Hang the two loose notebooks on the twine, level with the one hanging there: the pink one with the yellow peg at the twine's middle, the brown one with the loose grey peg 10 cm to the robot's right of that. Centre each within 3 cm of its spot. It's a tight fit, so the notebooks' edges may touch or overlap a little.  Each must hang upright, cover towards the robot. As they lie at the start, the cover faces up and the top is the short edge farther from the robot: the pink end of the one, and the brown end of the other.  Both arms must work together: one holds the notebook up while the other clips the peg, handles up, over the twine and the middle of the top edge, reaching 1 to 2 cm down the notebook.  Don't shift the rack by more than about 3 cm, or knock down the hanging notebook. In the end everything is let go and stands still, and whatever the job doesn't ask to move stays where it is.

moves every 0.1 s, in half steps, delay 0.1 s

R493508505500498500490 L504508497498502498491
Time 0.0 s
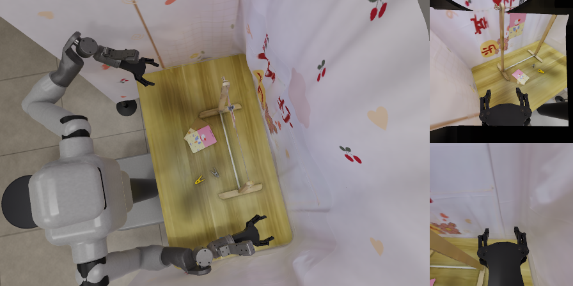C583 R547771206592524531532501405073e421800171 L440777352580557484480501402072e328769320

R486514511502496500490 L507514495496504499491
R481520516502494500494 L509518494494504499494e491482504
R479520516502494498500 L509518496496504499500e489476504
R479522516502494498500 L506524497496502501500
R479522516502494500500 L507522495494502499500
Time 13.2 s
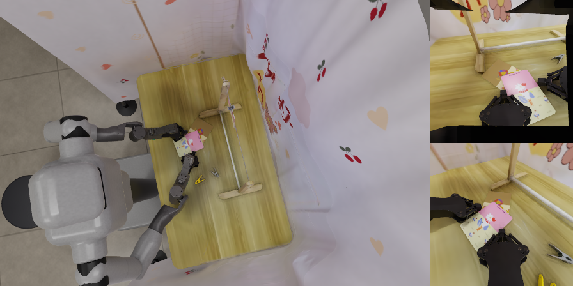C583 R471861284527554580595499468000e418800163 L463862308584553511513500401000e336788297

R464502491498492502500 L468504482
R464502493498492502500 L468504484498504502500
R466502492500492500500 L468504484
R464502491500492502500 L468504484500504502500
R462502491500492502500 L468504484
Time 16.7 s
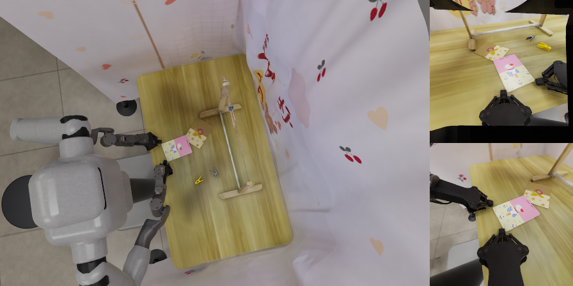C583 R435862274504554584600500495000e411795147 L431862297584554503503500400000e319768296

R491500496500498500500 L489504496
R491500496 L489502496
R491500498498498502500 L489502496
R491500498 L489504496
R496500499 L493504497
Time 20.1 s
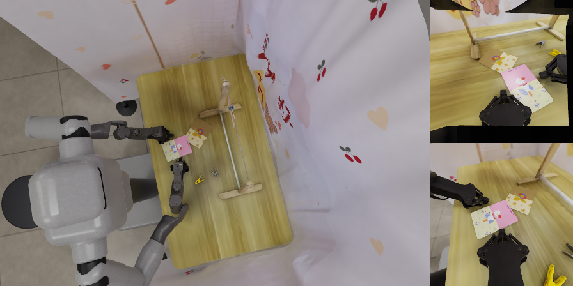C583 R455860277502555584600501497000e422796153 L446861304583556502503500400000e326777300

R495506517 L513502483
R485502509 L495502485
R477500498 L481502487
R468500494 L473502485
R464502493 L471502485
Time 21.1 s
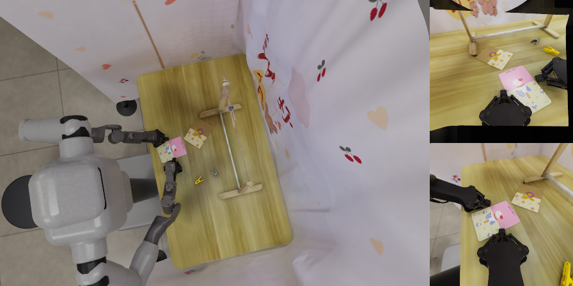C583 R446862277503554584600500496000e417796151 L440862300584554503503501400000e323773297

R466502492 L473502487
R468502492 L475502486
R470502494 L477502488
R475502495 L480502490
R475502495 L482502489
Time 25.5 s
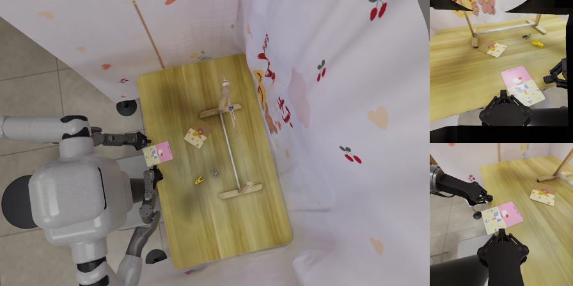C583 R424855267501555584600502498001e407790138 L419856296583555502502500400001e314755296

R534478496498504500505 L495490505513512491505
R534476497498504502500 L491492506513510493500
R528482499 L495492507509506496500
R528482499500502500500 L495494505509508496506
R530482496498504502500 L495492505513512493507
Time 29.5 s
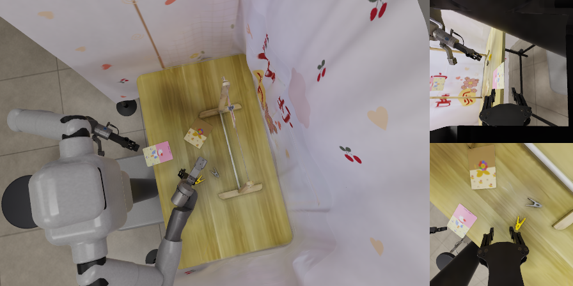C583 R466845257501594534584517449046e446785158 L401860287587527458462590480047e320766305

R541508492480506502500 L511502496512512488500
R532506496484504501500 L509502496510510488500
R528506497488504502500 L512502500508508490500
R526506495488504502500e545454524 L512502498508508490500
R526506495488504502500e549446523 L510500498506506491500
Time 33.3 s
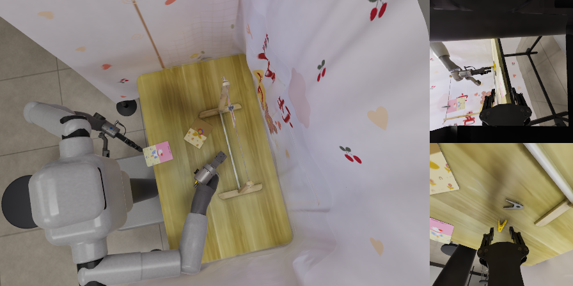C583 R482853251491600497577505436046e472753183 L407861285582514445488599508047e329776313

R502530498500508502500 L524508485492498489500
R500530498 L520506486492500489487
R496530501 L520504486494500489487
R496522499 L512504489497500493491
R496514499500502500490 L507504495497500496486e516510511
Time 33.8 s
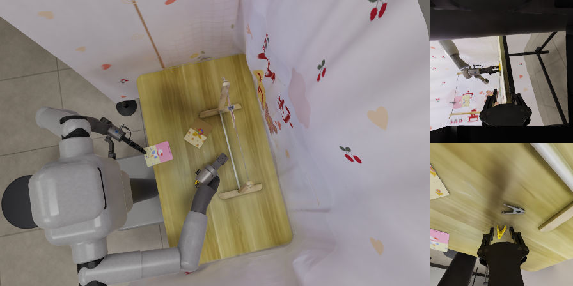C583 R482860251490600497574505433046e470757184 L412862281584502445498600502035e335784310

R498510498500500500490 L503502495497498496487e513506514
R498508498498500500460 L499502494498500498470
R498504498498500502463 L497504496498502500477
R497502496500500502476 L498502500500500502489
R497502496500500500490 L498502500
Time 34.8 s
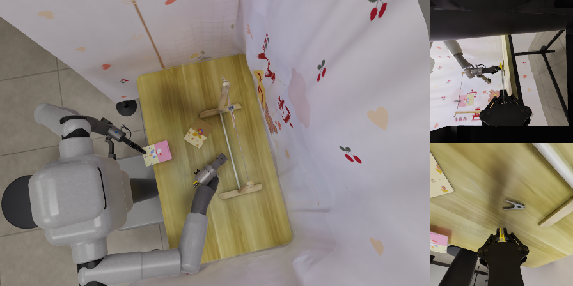C583 R481854251489599497573506432011e472754183 L413855280584498446503600501002e334781313

R509474502 L496486501e497488515
L497500496
hold
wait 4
R503470506511496492490 L514484497506502497499
R506438511524490485490 L530468496511502496499
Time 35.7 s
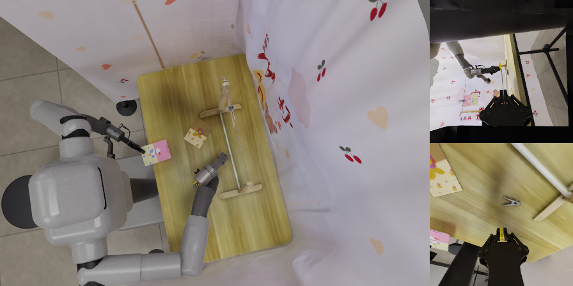C583 R482848251490600498573506432011e473749182 L413852281584497446505600502002e332778315

R507414517531488484490 L542454498513502491499
R505408517533488483490 L547450499513502491499
R503398518533486483490 L553446500514502489499
R503390518532486486490 L557440499516502487499
R508386519528488488490 L563438498517502484499e505486527
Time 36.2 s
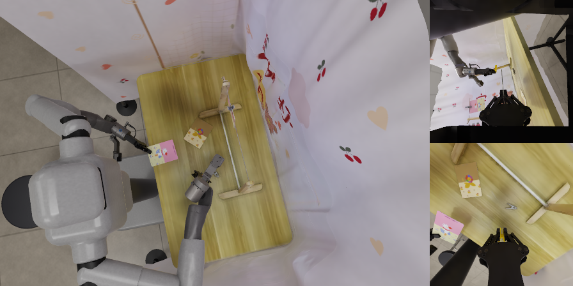C583 R483826255505597525582510444011e472742162 L425840280583498444512598514002e330773320

R510384519526488489490 L565438500517502482499e510490529
R512384518525486491490 L567438499515504481499
R514386518523486493490 L571436501514502479499
R520386519524490495490 L578436505514502477499
R522386520524490495490e489456476 L578436505512502475499
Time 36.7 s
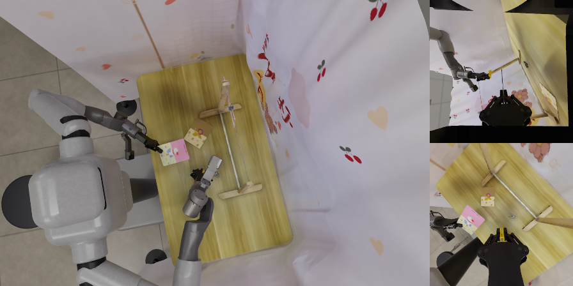C583 R485799259507588546589516456011e469734150 L441826279581494442526593527002e333773324

R528388521522490498490e493456483 L581436507511502471499
R536388519522490498490 L581436507511504471499
R543392520524492499490 L585436508508504470499
R545394522527494501490 L585436508508504468499
R552398525529494501490e498472500 L583436510506504466499
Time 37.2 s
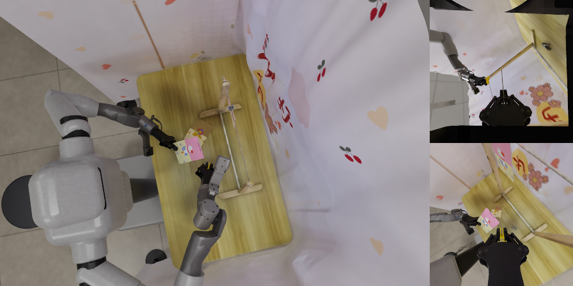C583 R492771265502577564592524469011e468728147 L460811280576480438548581533002e343781327

R558400526530494498490e501468506 L583436510502506467499
R566406526530496498490 L583438510500508467499e591544509
R567412530533494500490 L583438510500508467499e599540507
R571418531536494497490 L582438511498508468499
R573424529536496495490 L577440510496508470499
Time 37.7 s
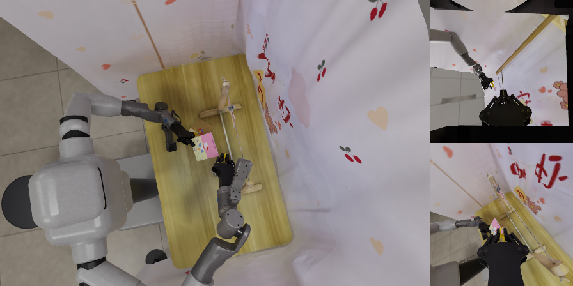C583 R507748272497555583594529483011e469724150 L480795283564461434571564530002e363792327

R571434529536496495490 L573444510495508473499
R571438529536496495490 L569444511495508473499
R573448529536496495490 L565448510493510475499
R572450527538496495490 L563448508493510477499e609492497
R544474516522498498490 L540468505495506487499e568490503
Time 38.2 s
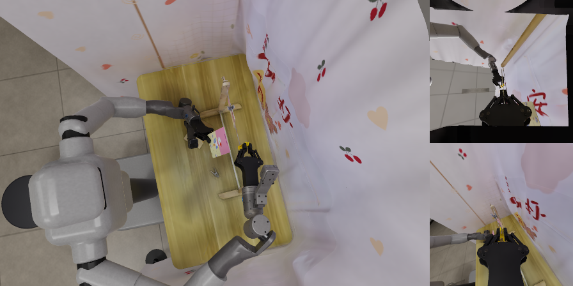C583 R525731279495526597596527498011e472727158 L496782285547444432586547521002e387797325

R517494505 L516488501
hold
R498496502
R498496502
hold
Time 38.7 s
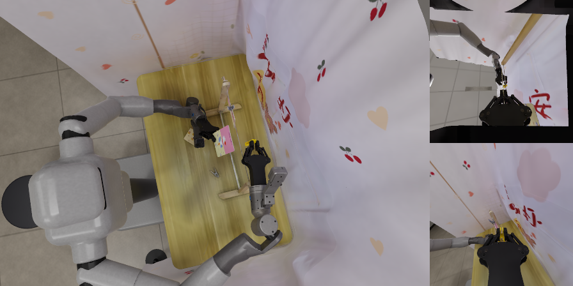C583 R528729281495520598596527499011e473729162 L500780285544442432588544519002e395796325

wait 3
R493508503 L506504501
R485516507 L511510502
R480522510 L515512503
R480522510 L517512503
R485516507 L513508502
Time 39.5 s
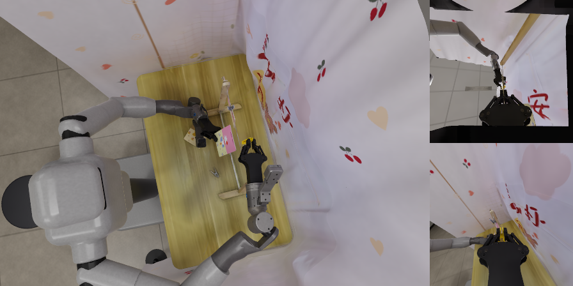C583 R526732283495520598596527500011e473730161 L502781286544441432588544518002e398795324

R487516507 L509504502e512492510
R488518511 L506502501
R488522512 L506502501
R490520510 L504500501
R491514508
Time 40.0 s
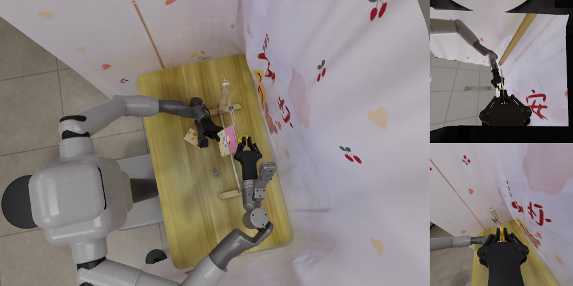C583 R523736285495520598596527499011e473732160 L504782286544441432588544518002e401794326

R491514508 L502500502
R493516507 L502498502
R491518508 L500496502
R493518507 L500496502
R493516507
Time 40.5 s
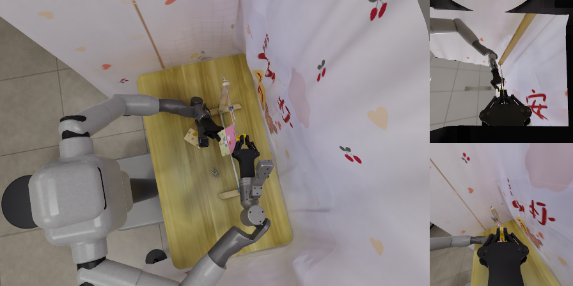C583 R521739287495519598596527500011e473734161 L504782286543441432588544518002e401793326

R495514505 L502498500
R495514505 L502496502
R495514505 L502494502e500492512
R494514503 L502494502e501492514
R494514503 L500496498
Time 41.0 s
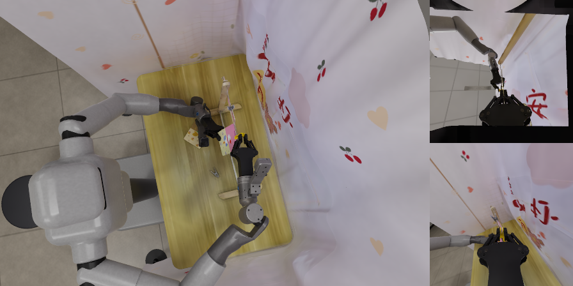C583 R520741288495519598596527500011e473735161 L504781287544441432588544518002e401793327

R494514503 L500496498
R494514503 L502496500
R496510501
R496512501 L502496500
R496512501 L502494500
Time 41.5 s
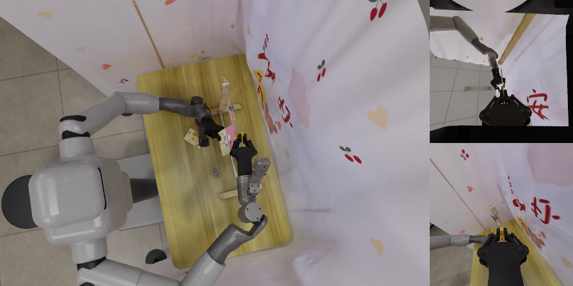C583 R520742288495519598596527500011e473736161 L505780286543441432588544518002e401792328

R496514499 L500494500
R496514499 L500494502
R496512499 L500496502
R498512498 L502494502
R498512500 L502494502
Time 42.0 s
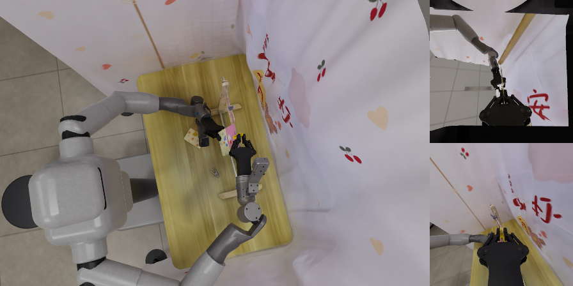C583 R519744288495519598596527500011e473737161 L505779286543441432588544518002e401792329

R498514500 L502492502
R498514498 L500492502e500492512
R498514498 L500494502e500492510
R498512498
R498512498
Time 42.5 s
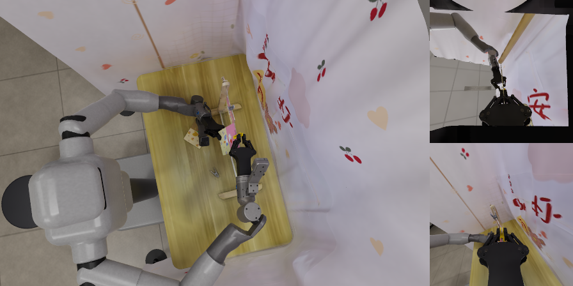C583 R520744288495519598596526500011e473737160 L505778287544441432588544518002e401791330

R498512498
R498512500
R498512500
R500512500
R500512500
R498512500 L500498500
R498512498 L502496500
R498512498 L502496500
R498512500 L502494502
R500512500 L500494502
R500512500 L500494502
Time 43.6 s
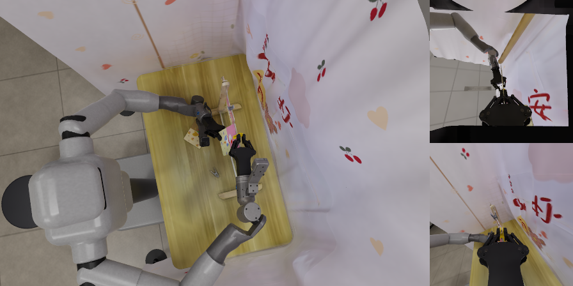C583 R519744288495518598596526500011e473737160 L505777286544441432588544518002e401791330

R500512500 L500500500
R498512500
R498512500
R498512500
R498508500 L500502500
R500506500 L498504500
R500504500 L498506502
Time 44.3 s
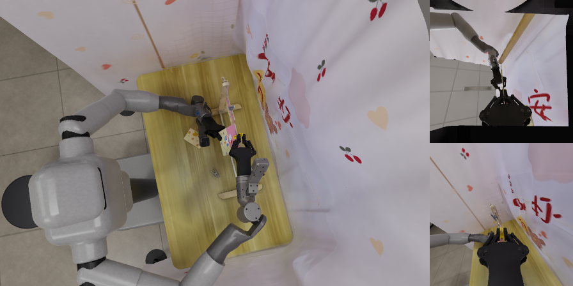C583 R519744288495519598596526500011e473737160 L505777286543441432588544518002e401791330

R500502500 L498508500
L498508500
L500506498
L500506500
L500504500
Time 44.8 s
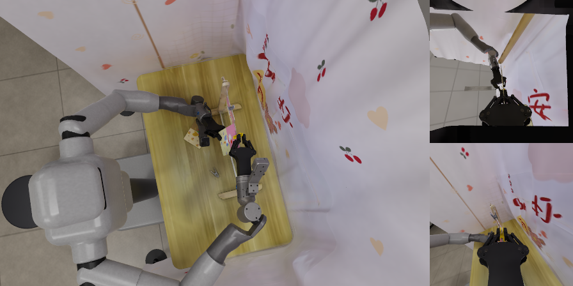C583 R519744288495519598596526500011e473737161 L505777287543441432588544518002e401791330

hold
R500502498498500500536
R500502498498500500536
R500500500500500500528
R502492500502500500509
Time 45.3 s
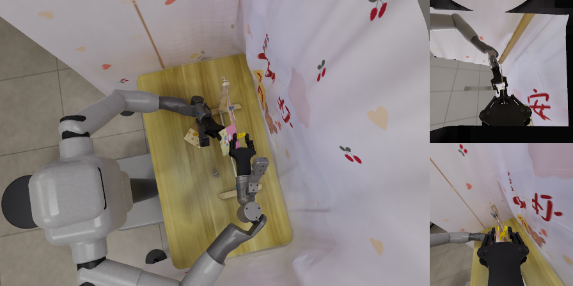C583 R519745288495521598596527499037e473736161 L505778286544441432588544518002e401791330

R500492500
R502494500
R502494500
R500496500
L500502500500500502540
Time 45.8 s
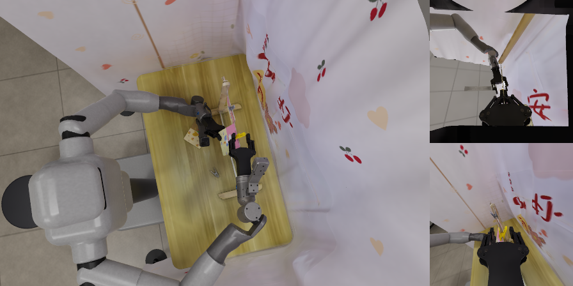C583 R519745288495520598596527500046e473736161 L505778286544441432588544518002e401791330

L500502500500500500540
L498500500500500500540
L500500500500500500525
L500498498500500500512
hold
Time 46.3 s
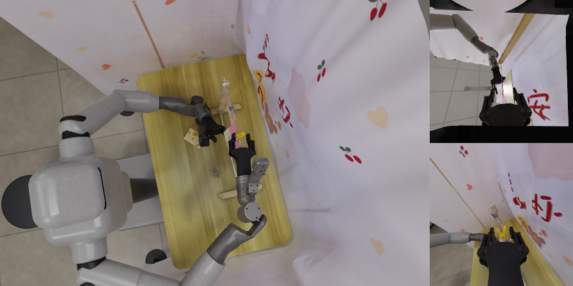C583 R519745288495520598596527500046e473736161 L505778286544441432588544518052e401791330

hold
hold
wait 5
R504492497 L507500503500498502518
R505484493 L515500503501498504518
R508476490 L512506508503496504511
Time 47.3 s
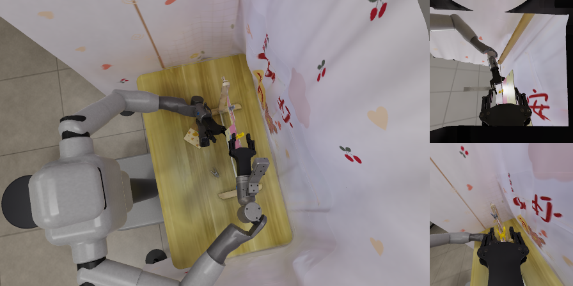C583 R519744288495520598596527500046e473736160 L506778286545442432587545519065e401791330

R508474488 L509512515503494506500
R508476488 L505516515503494507500
R502480487 L497518515501494506500
R493484487 L491520516501494506500
R488486488 L489524516503494506500
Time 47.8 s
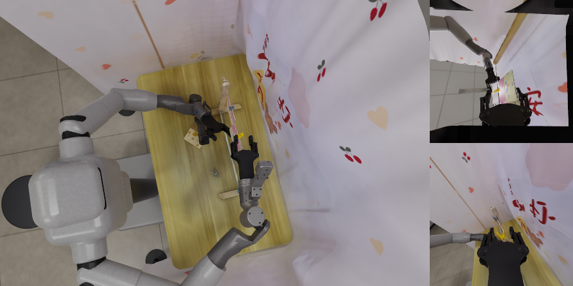C583 R520738285495520598596527500046e473733159 L507782289551446433584549524071e399790332

R486486489 L487522517503494506500
R490490492 L492516512501496506500
R486494492 L488516511501496504500
R478498492 L486516511500496502500
R473498489 L482522512501496504500
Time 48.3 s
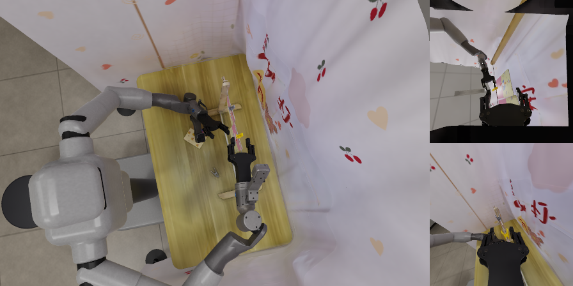C583 R517735283495520598596527500046e471733155 L504787292556450434580552528071e394790333

R473500489 L481522510501496504500
R473500489 L482522512503496504500
R478500492 L486518511
R480512494498504498500e493516483 L490516510494494509495
R482522493495506497500e490518481 L489516508485492515495
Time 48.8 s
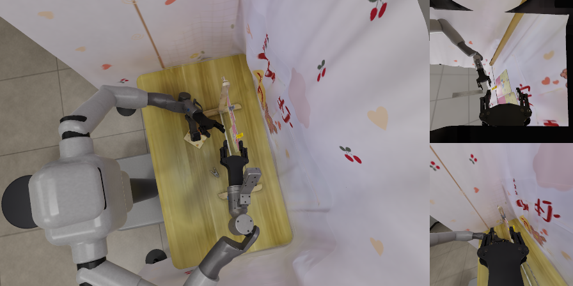C583 R512734280495520598596527500046e470733151 L500792295559452435578554531071e389790334

R478528494493506497500 L485518505481494518500
R483528495493506497493 L487518507483492518494
R481528496493506497493 L487518507483492518494
R483530497493506497495 L487518507483492516500
R487522498496504499500 L491512504490496510500
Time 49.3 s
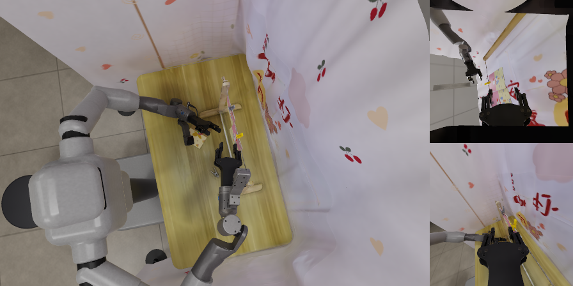C583 R508739279503525597597523491040e467736146 L498796297572453448566571527062e380791333

R487524498496504499500 L491510504487494509494
R487528498493504497500 L491512508484492511494
R484534499493504497500 L489518506482492514500
R490528500496502499500 L493512503488494511500
R490528500496502499493 L491512504487494509494
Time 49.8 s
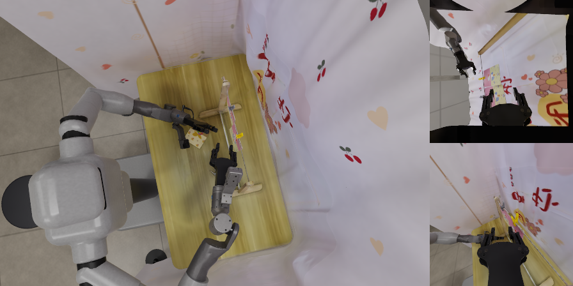C583 R505744279508528596597520487039e466737143 L496800299579455458557579522056e374792332

R490530502494504499493 L491512508483494509494
R488536502494504499495 L489516506482492512500
R488532502494502499500 L491514506485494509500
R490532502495502497500 L491514506485494509495
R490532502495502497500e498520500 L491514508485492509495
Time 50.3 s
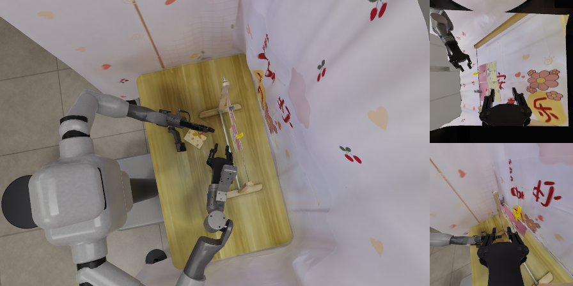C583 R503751279511532594597517483032e465738143 L493803300585458469548587513050e368792329

R488538502494502499500e498522502 L489514506483492509500
R491532504496502499500 L491514508483492509500
R489530506496502499493 L491514508485494509494
R491534506496502499493 L491514506485494507494
R489536508494500499495 L491516508483492507500
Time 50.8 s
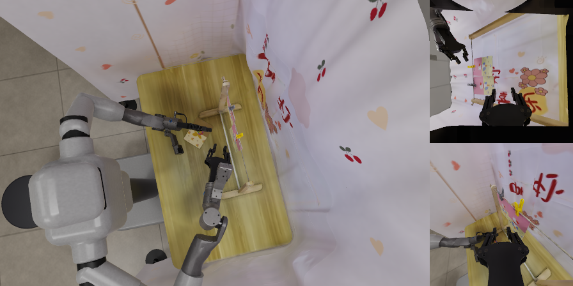C583 R502758280515535592597514479028e465742143 L491807302590461480540592503042e363793326

R489536508494502499500 L491516506483492509500
R491526506 L493510505489496506500
R491528504 L493508505491496504494
R493530505496500499500 L493510507487494505494
R491536508 L493514507485494507500
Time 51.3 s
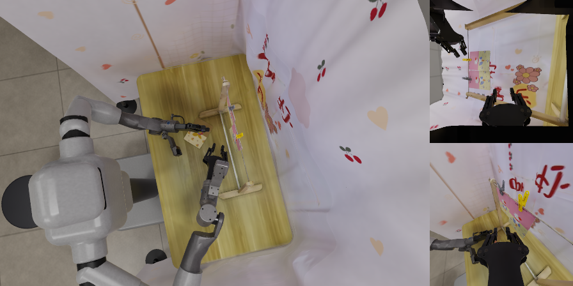C583 R500764281517538591597512477025e465743144 L489811304593465489535594494037e360793324

R489536508496500499500 L491514508485494507500
R493530505 L493510505487494505500
R493530507496500499493 L493512505487494505494
R493532507496500499493 L493512507487494505494
R491536508496500499495 L493514507487494507500
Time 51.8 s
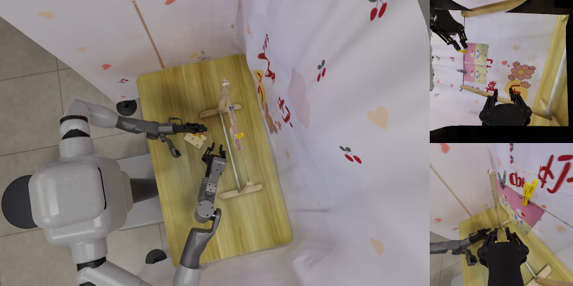C583 R499770283518540590597509476021e465745145 L488814306595469498530594484031e357794320

R493536507 L493514507485494507500
R493532507496500501500e500520510 L493510507487494505500
R495532507 L493510505487494505494
R498530509496500499500 L493512505487494505494
R498534509 L491514508485496505500
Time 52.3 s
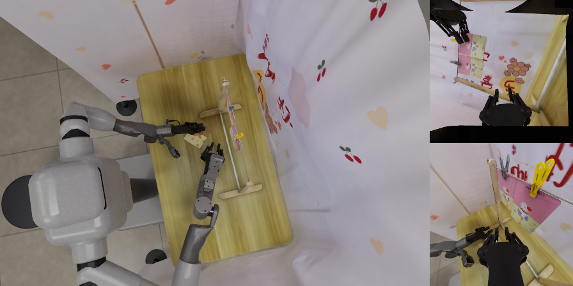C583 R498777284519542589597508476019e465749147 L486817307597475506526593474026e354794317

R496536509 L491514508485496505500
R495536507496500501500 L493512507487494505500
R495534507496500499493 L493512505487494505494
R496534509496498499493 L493512507487494505494
R496538509496498501495 L491514508487494505500
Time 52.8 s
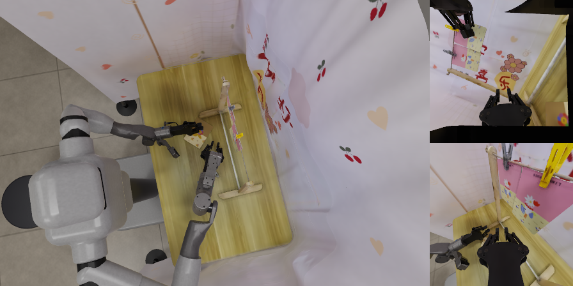C583 R498784286520544588597505476014e466751150 L484821309597480513523590463020e352794315

R496536509 L491512508485494505500
R494536509496500499500 L493512507485496505500
R495524505 L497506505492498502500
R495524505e497518507 L495508505492496502494
R497530507e496520509 L493512507488494502494
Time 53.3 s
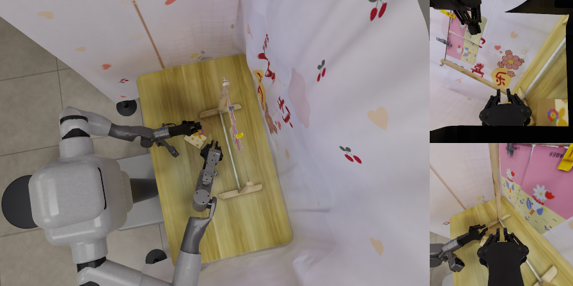C583 R497790288520546587597504476012e466753152 L482824310597486519522587455017e350794313

R496536509496498501500 L493512507485494505500
R496534509 L493512507485496505500
R496534509 L493510507486496503500
R495526505 L495508505492496502500
R495526505 L494508503490496502500
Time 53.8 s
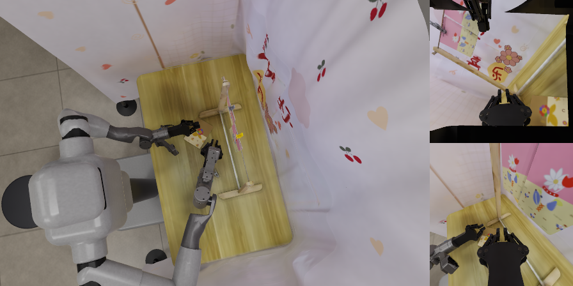C583 R497797290520547586597503476012e466756155 L481827312597491524521581446012e348794310

R498530509496500499500 L493510507487496505500
R496536509 L493512507487496505500
R494536509 L493510507486494503500
R496536509498498500500 L493512507486494503500
R495526505 L495508505490498502500
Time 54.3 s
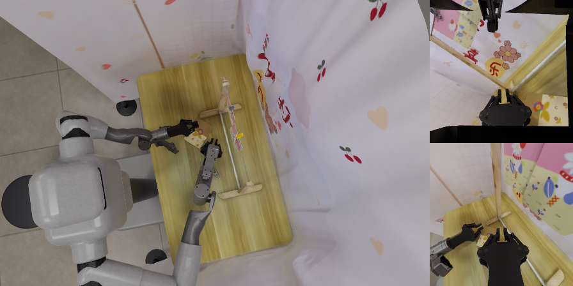C583 R497803292520548586597502476012e466758157 L479830313596498528520575437012e346793309

R497526505496498501494 L495508505491498504493
R497532507496498501494 L495510507489496504493
R496536509e495522515 L493512507486494503500
R494536509e492524514 L493512507486494503500
R494534509498498500500 L493512505487496505500
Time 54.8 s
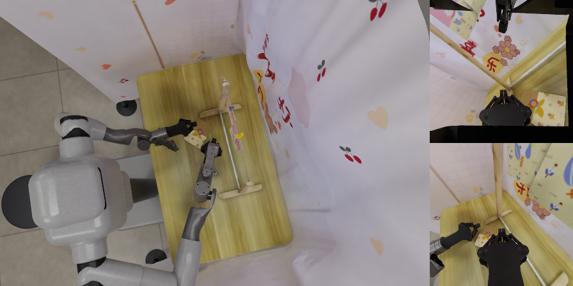C583 R497809294519549585597501477002e466761160 L478833315595504531520569430001e345793307

R497522507 L495506505491498504505
R497526507498500500496 L495508507490496502496
R495530507 L493510507488496502500
R493536507496498501500 L493512507487496505500
R496536509 L493512507487496505500
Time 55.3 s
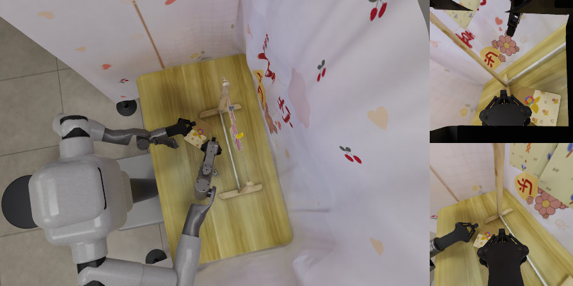C583 R497815296519550585597501478000e466764163 L476836316594510533520562424000e343792306

R496534509 L493512507484494503500
R495526505 L495508505490496502500
R495526505498498500500 L495506505492496502500
R495530507 L493510507489496504500
R493536507496498501500 L493512507485496505500
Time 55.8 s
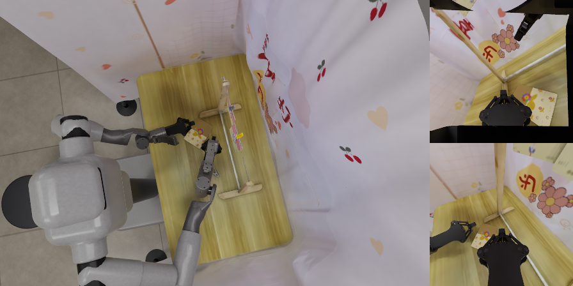C583 R497821298519550584598500479000e465765166 L475839317592517534521554418000e342792304

R493538507 L493512507485496505500
R496534509 L493512507486496503500
R495526505 L495506507492496502500
R495524505498498500500 L495506507492496502500
R495528507 L495510505487496505500
